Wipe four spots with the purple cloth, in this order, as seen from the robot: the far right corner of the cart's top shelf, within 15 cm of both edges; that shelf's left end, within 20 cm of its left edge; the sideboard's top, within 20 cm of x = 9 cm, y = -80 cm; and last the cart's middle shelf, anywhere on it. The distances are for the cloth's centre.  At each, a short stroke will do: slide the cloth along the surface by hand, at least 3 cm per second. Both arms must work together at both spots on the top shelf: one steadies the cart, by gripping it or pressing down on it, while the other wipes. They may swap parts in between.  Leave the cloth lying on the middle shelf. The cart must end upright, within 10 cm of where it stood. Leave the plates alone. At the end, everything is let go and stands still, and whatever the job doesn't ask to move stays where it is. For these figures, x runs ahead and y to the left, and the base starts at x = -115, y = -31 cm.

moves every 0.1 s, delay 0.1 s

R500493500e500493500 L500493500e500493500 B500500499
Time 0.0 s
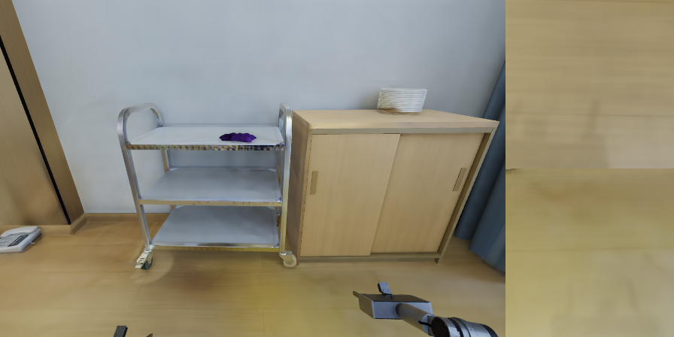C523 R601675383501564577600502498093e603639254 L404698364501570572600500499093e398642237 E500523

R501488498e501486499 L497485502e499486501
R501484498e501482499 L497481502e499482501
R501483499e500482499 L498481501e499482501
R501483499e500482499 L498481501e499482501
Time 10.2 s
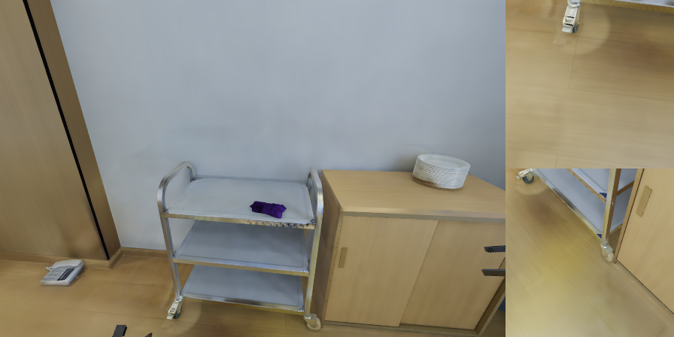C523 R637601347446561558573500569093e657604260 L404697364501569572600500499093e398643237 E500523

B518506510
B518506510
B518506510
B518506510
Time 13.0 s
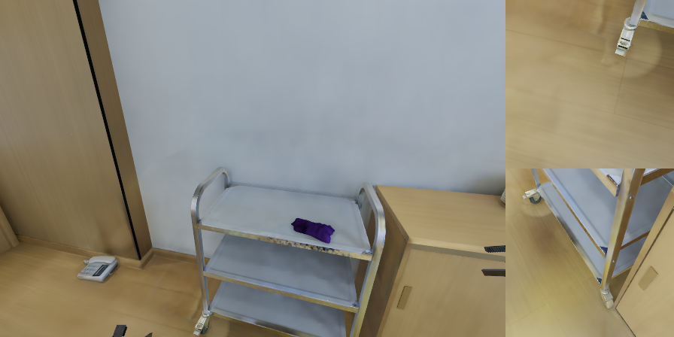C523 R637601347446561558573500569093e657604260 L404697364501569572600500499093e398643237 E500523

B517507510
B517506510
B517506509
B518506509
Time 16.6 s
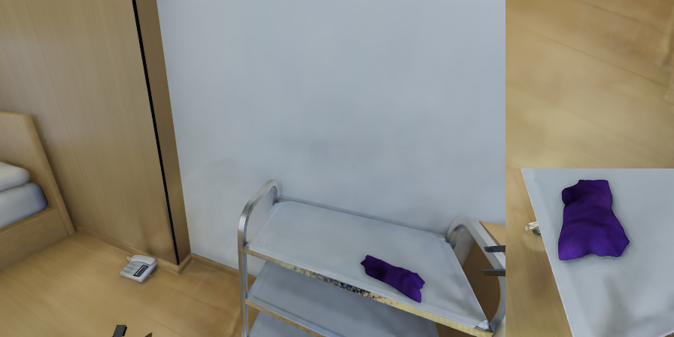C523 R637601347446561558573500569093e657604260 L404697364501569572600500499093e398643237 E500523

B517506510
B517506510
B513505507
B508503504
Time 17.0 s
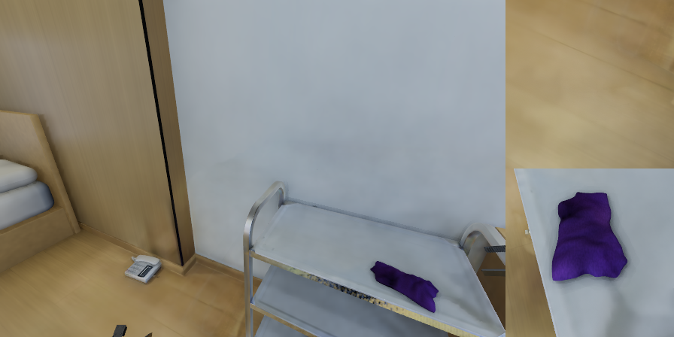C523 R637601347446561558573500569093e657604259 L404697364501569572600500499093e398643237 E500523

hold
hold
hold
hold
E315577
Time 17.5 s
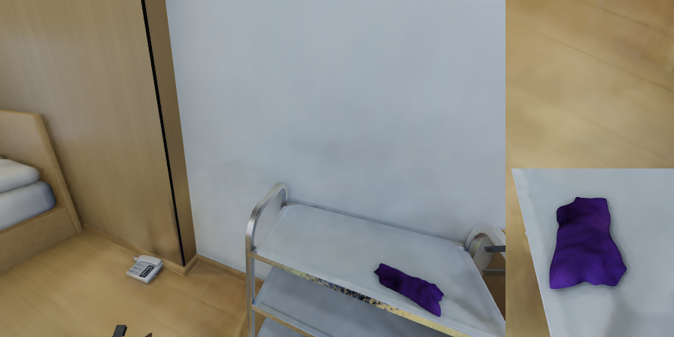C523 R637601347446561558573500569093e657604260 L404697364501569572600500499093e398643237 E496525

E315577
E357534
E427504
E482501
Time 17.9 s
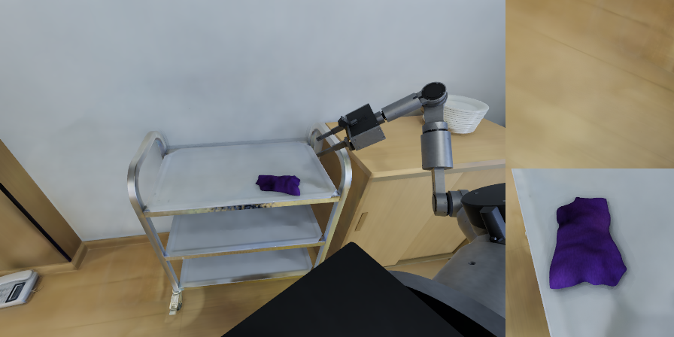C538 R548597403422561516520500598093e615600343 L347693283459569559582500557093e416638176 E466538

hold
hold
R498502500 L505493505501501500500
R496504500500500499500 L509487510502502501500
R493508501500500497500 L517476521503504502500
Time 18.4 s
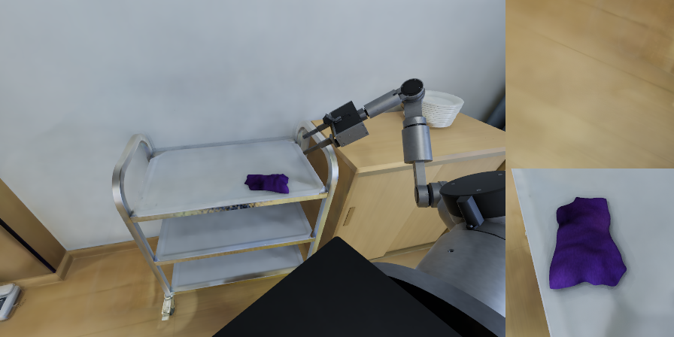C538 R543597404422561513517500599093e611600347 L347691279457569559581500559093e418639174 E463538

R490511501501500497500 L524468529505505502500
R487513501501500496500 L529462534506506502500
R485516501501500496500 L531459536506506502500
R482520501501500495500 L531457537506507503500
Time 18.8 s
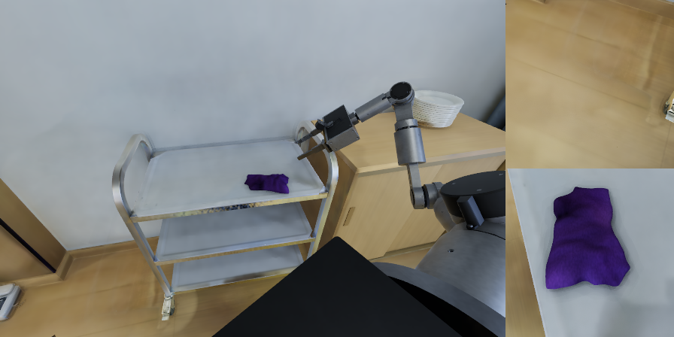C538 R538603405426565514517498599093e609601347 L357677291460563567585499552093e421639177 E463538

R479522502501499494500 L531457538506507503500
R478523502502499494500 L531457538506506503500
R478523502502500494500 L531457537506506503500
R477523501501500494500 L531457537507507502500
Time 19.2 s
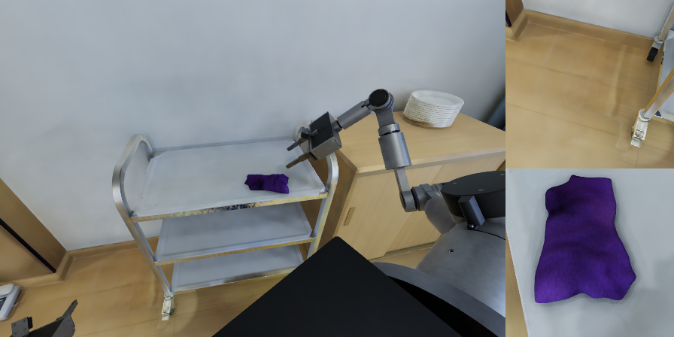C538 R530613406431571515516494599093e604604348 L371660307465555576590498543093e425639186 E463538

R477523501501500494500 L531457538507507502500
R478522502502499494500 L531457538506507503500
R478522502502499494500 L531456538506507503500
R480520501501500495500 L531456537506506503500
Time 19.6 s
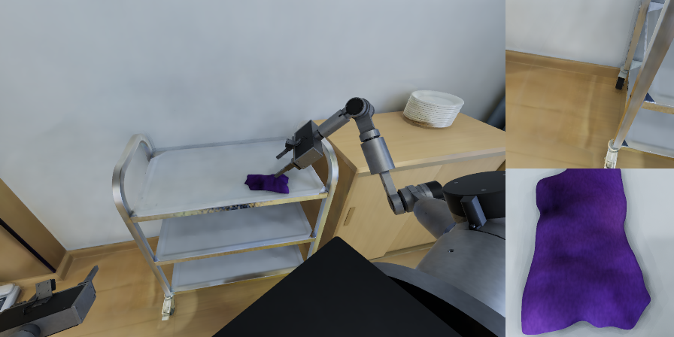C538 R521622406438577516515491598093e597607349 L384642323471546584594498533093e427637197 E463538

R482518501501500495500 L531456537506506503500
R486514501501500496500 L529459535506506502500
R488511501501500497500 L527461533506506502500
R491508501 L520471524504505502500
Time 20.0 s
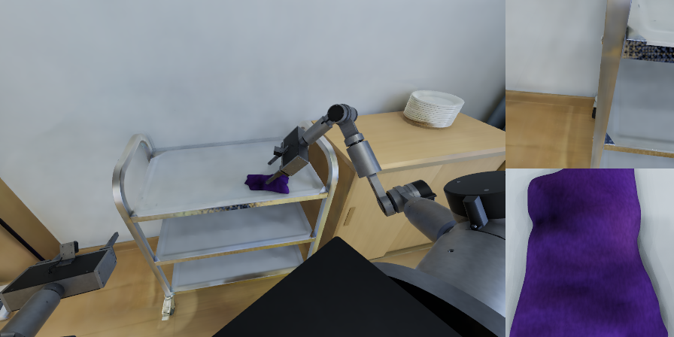C538 R514629407444581518514488598093e592608349 L397625338478538590597499525093e428634209 E463538

R494506500 L513480516503503501500
R497503500 L506491508
L502497502
hold
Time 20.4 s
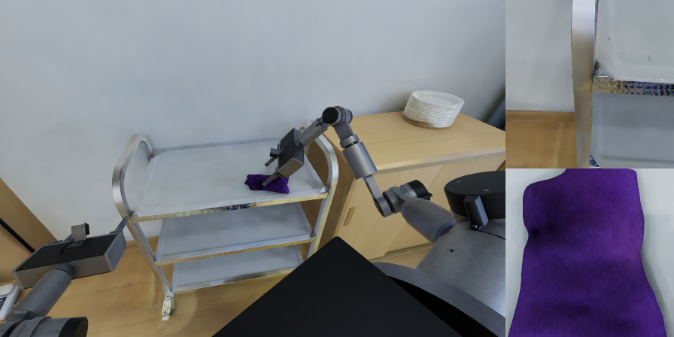C538 R511631407444581518514488598093e590609349 L402618343481535592598500521093e428631215 E463538

hold
R498503501500500499500 L497502509
R496507502 L495505517
R495511502 L491508528
R495513502 L489511537
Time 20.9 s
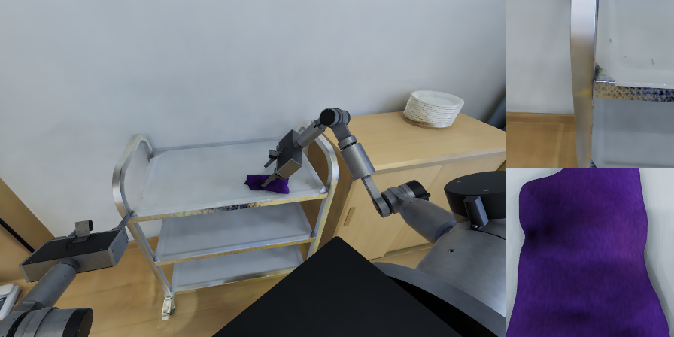C538 R510633408445581518514488598093e589609349 L401620349481535592598500521093e427630218 E463538

R496512501 L488510540
R498510501 L489510540
R499509500 L489511540
R500509500 L488510540
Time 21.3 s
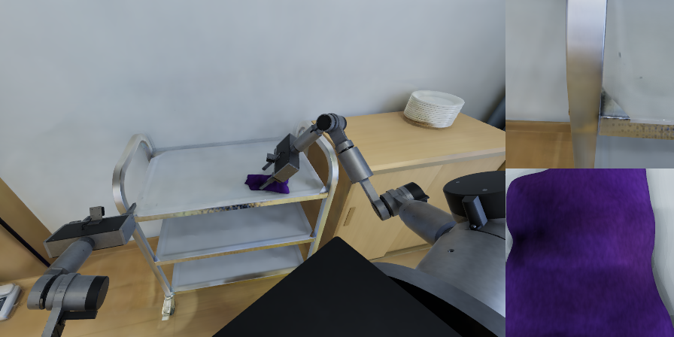C538 R509638409445581518514487598093e589611348 L396626365481535592598500521093e423623228 E463538

R500508500 L490507532
R500507500 L493504523
R500504500500499499460 L497500512500500501460
R500501500500499499460 L500499503500500501460
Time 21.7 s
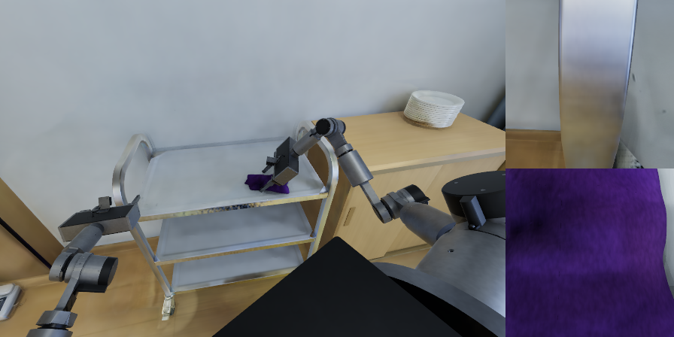C538 R509641409445581518514487598088e589612347 L393630377481535592598500521088e421616236 E463538

R500500500500500500460 L500499500500500500460
R500500500500500500460 L500500500500500500460
R500500499500500500460 L500499501500500500460
R500499500500500500460 L500499500500500500460
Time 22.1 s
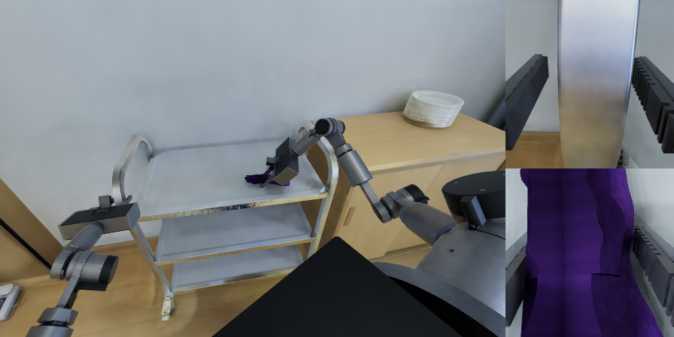C538 R509641409445582518513487598038e589612347 L393630377480535592598500521037e421615237 E463538

R500499500500500500469 L500499500500500500470
R500499500500500500472 L500500500500500500476
R500500500500500500472 L500500500500500500476
R500500500500500500472 L500499500500500500475
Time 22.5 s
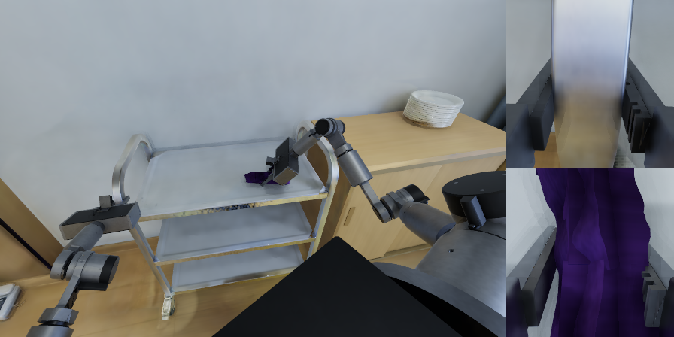C538 R509641409445581518513487598029e589612347 L393630377481535592598500521025e421615237 E463538

R500490500
R500480500
R500468500
R500459500
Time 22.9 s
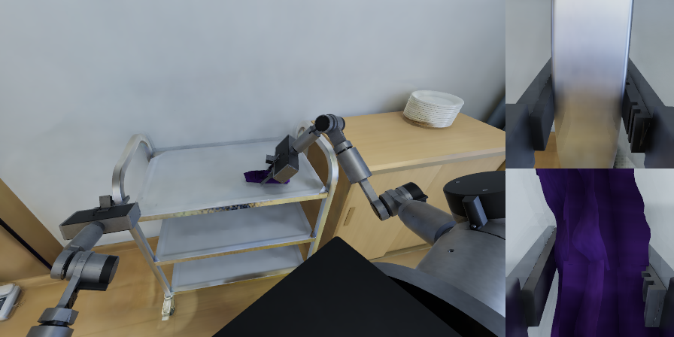C538 R509637408445582517513488598029e588610349 L393630377481535592598500521025e421615237 E463538

R500463501 Le493501499
R499472501 Le493501498
R500486501
R500496500
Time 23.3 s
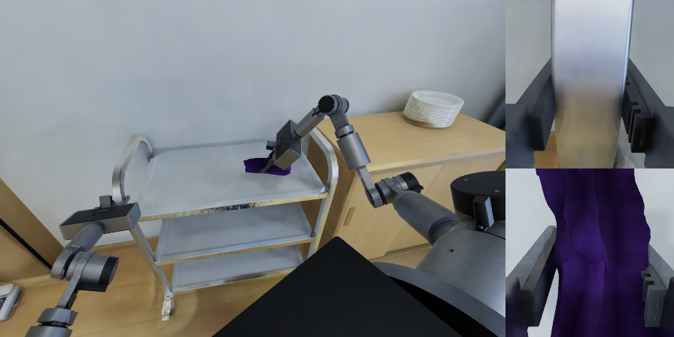C538 R509623408445582517513488598029e585605354 L393630377481535592598500521025e420615237 E463538

hold
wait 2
R502499504500504501490
R503499508501509502490
R506500515501516502490
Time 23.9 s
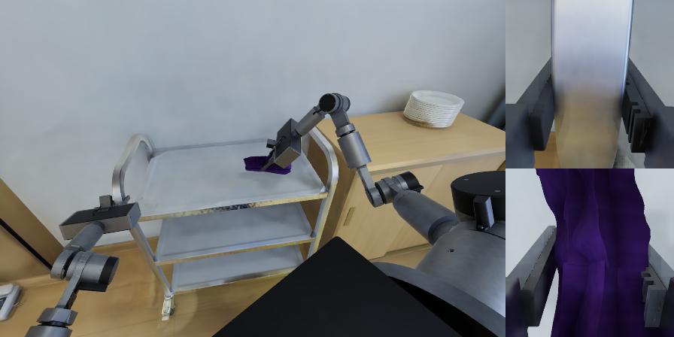C538 R509623409445581520517488598029e585605353 L393630377481535592598500521025e420615237 E463538

R508500520501522503490
R510499523502526504490
R510499524502527504490
R510500524502527504490
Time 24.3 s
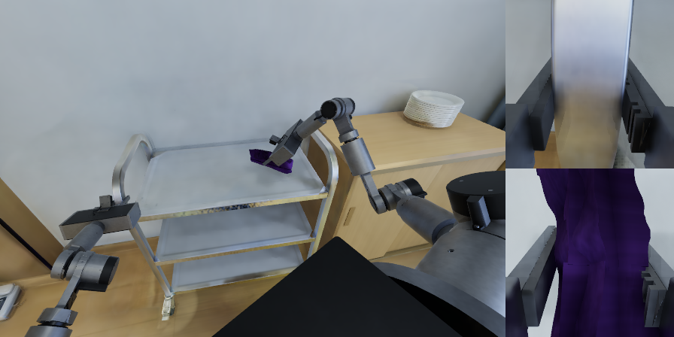C538 R513622418452578539550488586029e587608351 L393630377481535592598500521025e420615237 E463538

R510500524502527504490
R510499523502527504490
R510499523502527504490
R510499523502527504490
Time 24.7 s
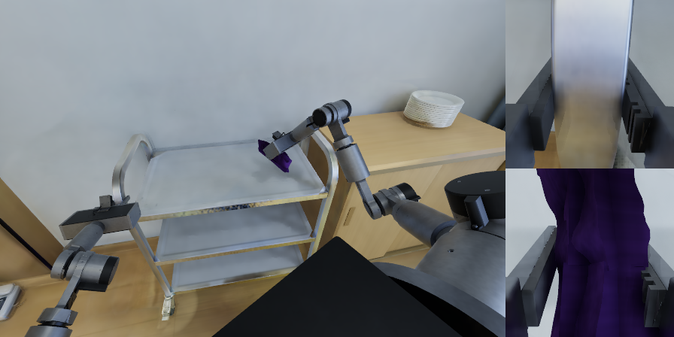C538 R518622428467574558581491558029e583611349 L393630377481535592598500521025e420615237 E463538

R510499524502528504490
R509500522502527504490
R509501520502527504490
R508502517502525504490
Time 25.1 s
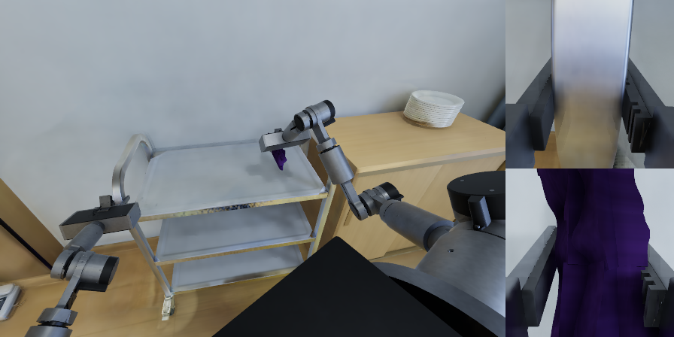C538 R523623438490571570598495519029e573611349 L393630377481535592598500521025e420615237 E463538

R506502515502523504490
R507505516502517502490
R507507517501511501490
R512514521501509500490
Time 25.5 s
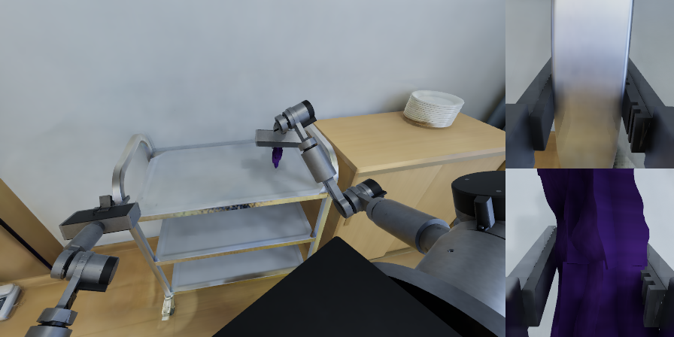C538 R527625445508569572599500490029e563610350 L393630377481535592598500521025e420615237 E463538

R515521525501509500490e490498499
R515526524500509500490e490498498
R514528522500509500490
R512524522501507500490
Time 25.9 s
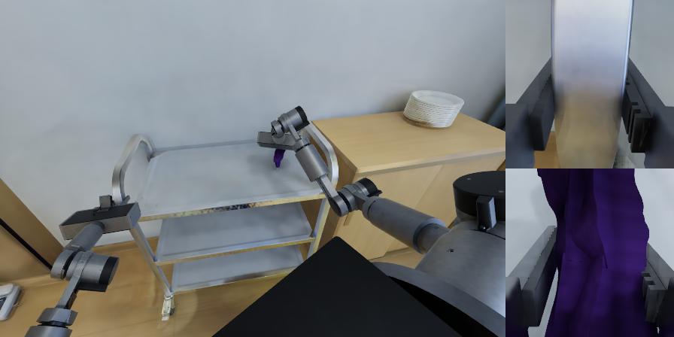C538 R533634455518568571597500476029e560608350 L393630377481535592598500521025e420615237 E463538

R512520522501506499490
R509511523501504499490
R506504524502501500490
R499502520502499499490
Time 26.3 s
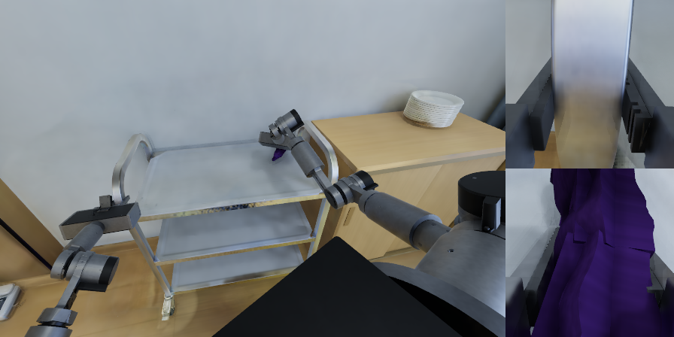C538 R536639466522566572595501469028e557604353 L393630377480535592598500521025e420615237 E463538

R493502516501498499490
R486501505500496500490
R478501495500495500490
R474502491500495500490e487506491
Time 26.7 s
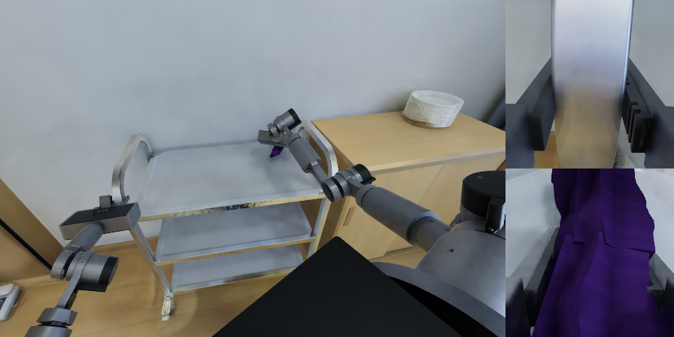C538 R533639471520564574596501472028e555600354 L393630377480535592598500521025e420615237 E463538

R474502490500495500490e486506491
R476502490499495500490
R479502491499495500490
R489502495
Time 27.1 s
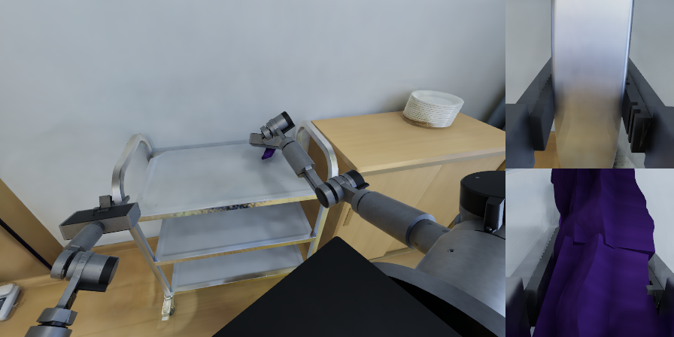C538 R523639467515564575598501479028e551602352 L393630377480535592598500521025e420615237 E463538

R497502498
hold
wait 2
R490501494500497499490
R481501489500493499490
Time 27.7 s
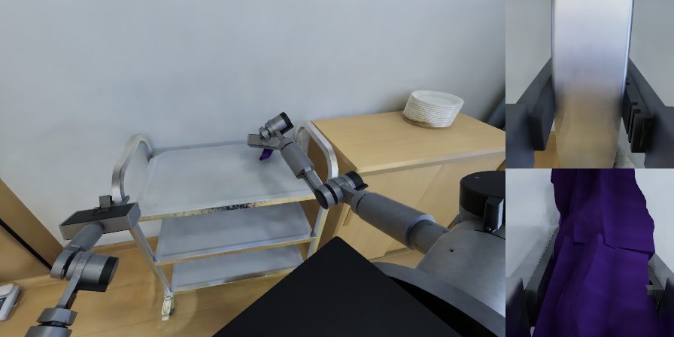C538 R521639466514564576598501481028e550603351 L393630377480535592598500521025e419615237 E463538

R467502480499487500490
R456502473499483500490
R450503470500482500490
R449503469500481500490
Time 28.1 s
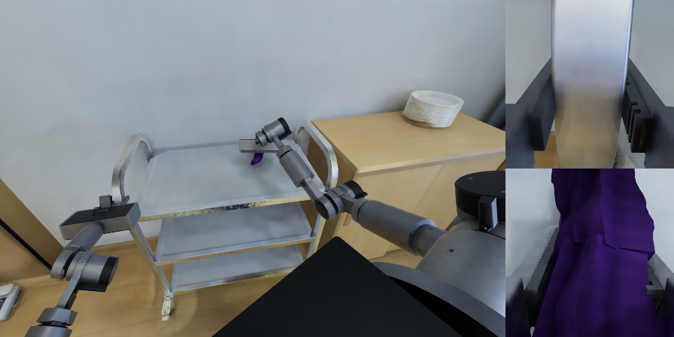C538 R506638458499564577600501501028e550609346 L393630377480535592598500521025e419615237 E463538

R448502469500481500490
R448502469499481501490
R448502469499481500490
R449502469500481500490e489506488
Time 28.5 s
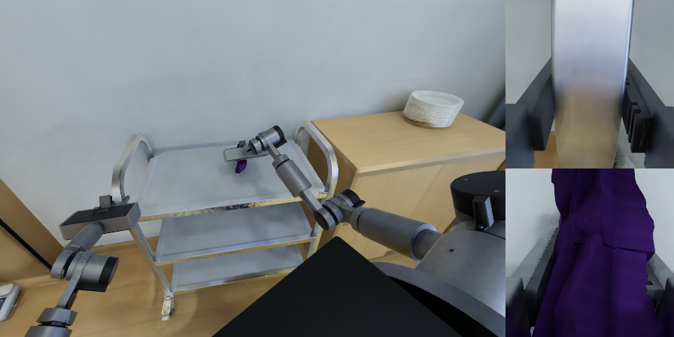C538 R484638446477563574596500529028e549613342 L393630377480535592598500521025e419615237 E463538

R449502469500480500490e488504488
R448502468500481500490
R448502468500481501490
R448502468499481500490
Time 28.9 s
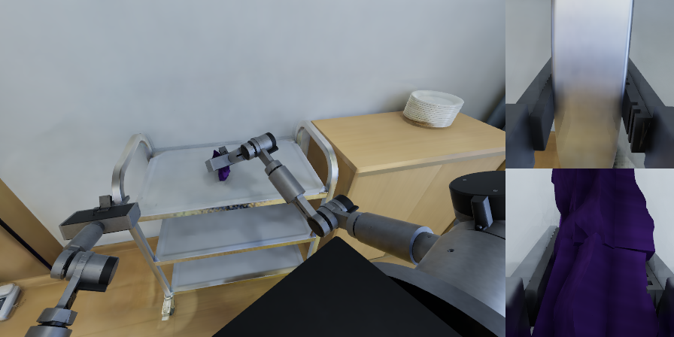C538 R462638434457562565584500555028e544614338 L393630377480535592598500521025e419615237 E463538

R455502472499481500490
R459500475500480500490
R469501481500487500490
R475501484499494500490
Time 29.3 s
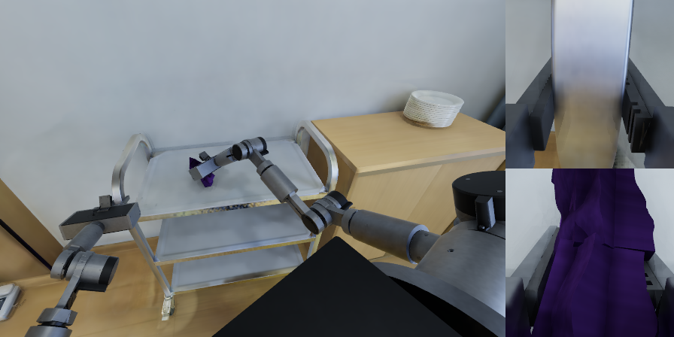C538 R443638423441562552566499575028e540611339 L393630377480535592598500521025e419615237 E463538

R476501485500496500490
R476501485500497500490
R476502485500497500490
R475502485
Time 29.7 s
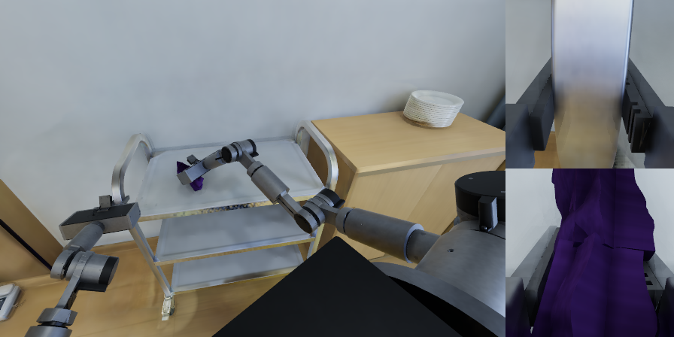C538 R432638416438562548561500579028e534608337 L393630377480535592598500521025e419615237 E463538

R475501485500497501490e483494490
R475501484500496501490e483494490
R475502484500497500490
R475501485501497500490
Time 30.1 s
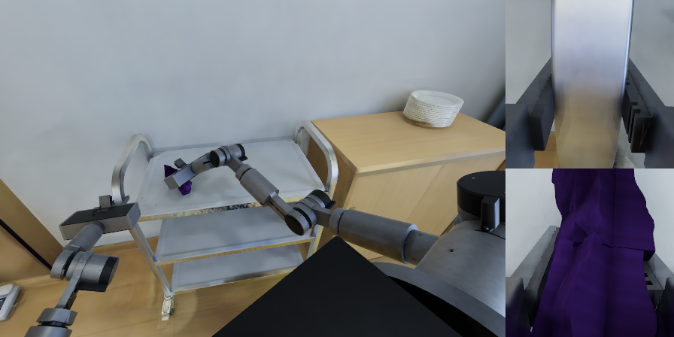C538 R422638412435561546558500581028e528606334 L393630377480535592598500521025e419615237 E463538

R478501487501497500490
R481502488500497500490
R489501493
R497501497
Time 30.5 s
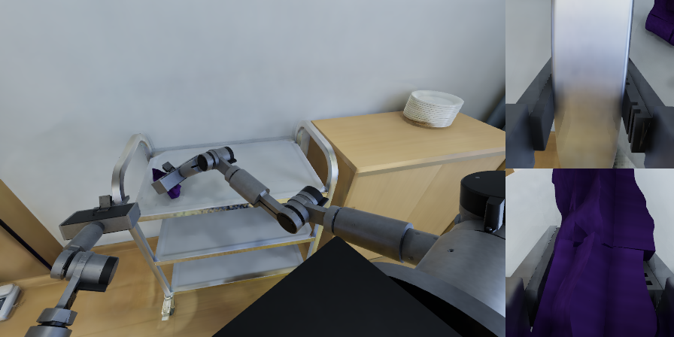C538 R414639407433560544555500583028e524602333 L393630377480535592598500521025e419615237 E463538

R501501499
hold
hold
hold
